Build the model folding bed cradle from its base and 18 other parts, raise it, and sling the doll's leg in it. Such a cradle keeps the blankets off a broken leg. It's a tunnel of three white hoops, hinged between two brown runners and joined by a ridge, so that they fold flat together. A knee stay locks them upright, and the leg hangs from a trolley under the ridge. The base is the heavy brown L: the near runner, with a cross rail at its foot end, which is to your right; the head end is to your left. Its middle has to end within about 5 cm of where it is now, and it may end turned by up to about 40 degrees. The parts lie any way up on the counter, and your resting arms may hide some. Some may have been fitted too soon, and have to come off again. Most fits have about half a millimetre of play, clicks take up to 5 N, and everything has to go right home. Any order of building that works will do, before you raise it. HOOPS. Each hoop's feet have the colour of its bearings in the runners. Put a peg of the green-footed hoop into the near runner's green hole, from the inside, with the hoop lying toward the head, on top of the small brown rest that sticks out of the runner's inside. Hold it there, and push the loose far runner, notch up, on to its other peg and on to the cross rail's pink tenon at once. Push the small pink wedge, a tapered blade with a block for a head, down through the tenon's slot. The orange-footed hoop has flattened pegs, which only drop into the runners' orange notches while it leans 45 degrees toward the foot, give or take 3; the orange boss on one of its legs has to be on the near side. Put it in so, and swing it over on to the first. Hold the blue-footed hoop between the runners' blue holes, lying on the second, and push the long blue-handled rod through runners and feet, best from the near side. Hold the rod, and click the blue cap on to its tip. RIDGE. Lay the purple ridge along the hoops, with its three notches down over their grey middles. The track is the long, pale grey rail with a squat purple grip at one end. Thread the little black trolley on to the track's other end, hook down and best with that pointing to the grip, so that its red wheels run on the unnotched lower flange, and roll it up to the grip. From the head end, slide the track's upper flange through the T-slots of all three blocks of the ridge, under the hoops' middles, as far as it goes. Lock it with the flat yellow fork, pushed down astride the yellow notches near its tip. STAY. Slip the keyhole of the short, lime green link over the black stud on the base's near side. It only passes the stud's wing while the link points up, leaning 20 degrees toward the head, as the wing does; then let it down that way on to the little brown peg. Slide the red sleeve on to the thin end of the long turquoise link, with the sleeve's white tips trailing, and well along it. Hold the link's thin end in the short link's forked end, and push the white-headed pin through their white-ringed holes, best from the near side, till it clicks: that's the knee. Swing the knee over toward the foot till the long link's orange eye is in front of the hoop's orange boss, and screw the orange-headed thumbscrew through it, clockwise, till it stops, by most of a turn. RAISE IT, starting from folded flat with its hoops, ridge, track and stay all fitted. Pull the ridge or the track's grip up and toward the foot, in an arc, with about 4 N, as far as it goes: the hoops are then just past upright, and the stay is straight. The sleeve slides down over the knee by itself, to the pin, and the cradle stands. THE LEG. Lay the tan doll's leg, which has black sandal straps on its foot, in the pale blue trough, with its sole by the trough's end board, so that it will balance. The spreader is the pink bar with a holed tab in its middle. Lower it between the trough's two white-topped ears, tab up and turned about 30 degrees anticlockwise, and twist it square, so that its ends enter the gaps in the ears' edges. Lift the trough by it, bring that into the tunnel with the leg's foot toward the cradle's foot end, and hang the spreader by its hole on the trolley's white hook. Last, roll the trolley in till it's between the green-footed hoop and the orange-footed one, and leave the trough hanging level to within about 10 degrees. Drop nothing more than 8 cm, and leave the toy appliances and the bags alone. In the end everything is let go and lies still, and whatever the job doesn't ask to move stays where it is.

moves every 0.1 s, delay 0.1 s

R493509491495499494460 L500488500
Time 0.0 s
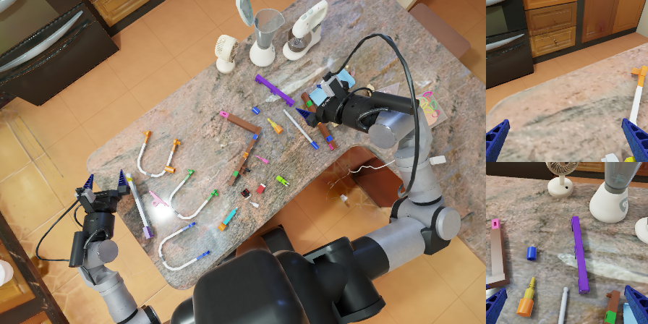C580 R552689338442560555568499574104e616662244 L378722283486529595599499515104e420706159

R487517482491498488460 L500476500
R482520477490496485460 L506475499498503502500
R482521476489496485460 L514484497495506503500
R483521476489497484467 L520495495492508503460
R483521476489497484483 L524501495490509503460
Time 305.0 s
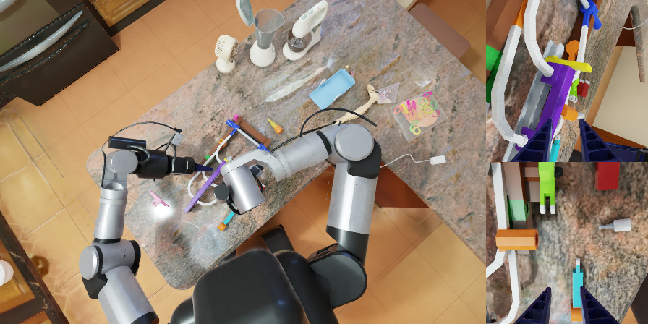C580 R494721255495600493579500438027e561642285 L473716283580559506560420495027e413674218

R492505479490500508500e515519498
R495507484492500506500e511518498
R495508489494500505500
R497508492496500503500
R498507494497500502500
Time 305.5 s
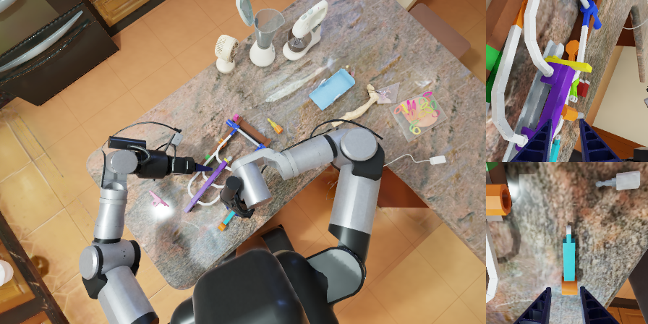C580 R491724246483596478579500438027e567650284 L473716283580559506560420495027e413674218

R498506494498500502500
R498506495498500502500
R498505494497500502500
R498505495498500502500
R498505496498500502500
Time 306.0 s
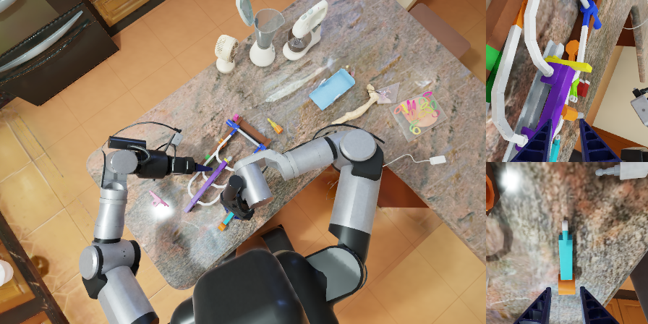C580 R490727244480595474578500438027e568653284 L473716283580559506560420495027e413674218

R499503496
R500501498
hold
hold
R498510497
R496518496
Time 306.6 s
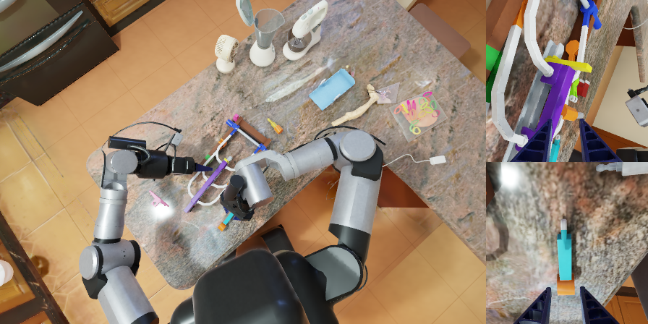C580 R489728243479594473579500438027e569654284 L473716283580559506560420495027e413674218

R497519495
R497515496499500501500
R498512497
R499510498
R499508498
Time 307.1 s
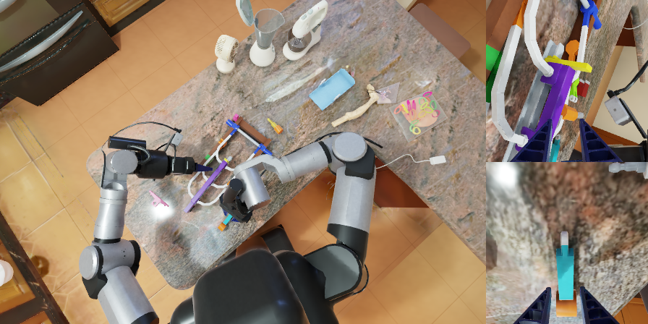C580 R488736241478593472579500438027e567659283 L473716283580559506560420495027e413674218

R499507498
R499507499
R499507499
R499507498
R499505499
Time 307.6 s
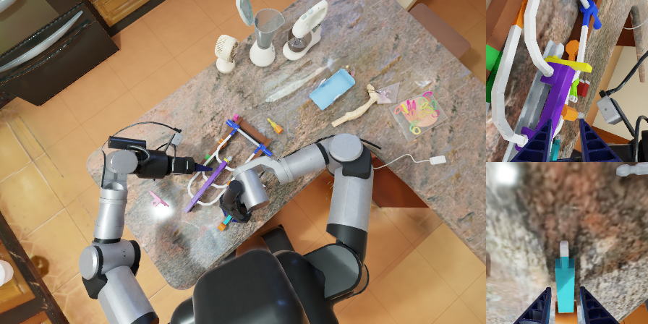C580 R487739240478593472579500439027e566661283 L473716283580559506560420495027e413674218

R499502500
hold
R500500500500500500473
R500500500500500500473
R500500500500500500485
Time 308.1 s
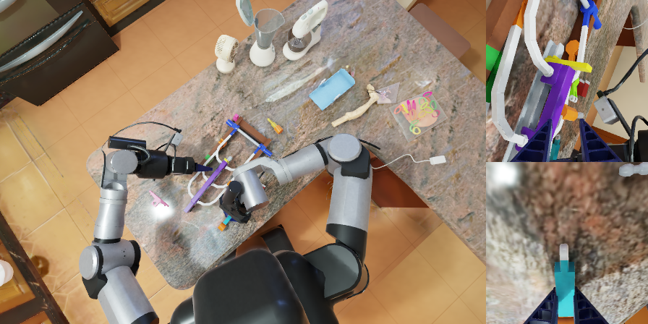C580 R487740240478593472579500438014e566662283 L473716283580559506560420495027e413674218

R500500500500500500487
R500500500500500500487
R500500500500500500487
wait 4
R500488500
R500477500
R499475508502504500490
R501481515503507499490
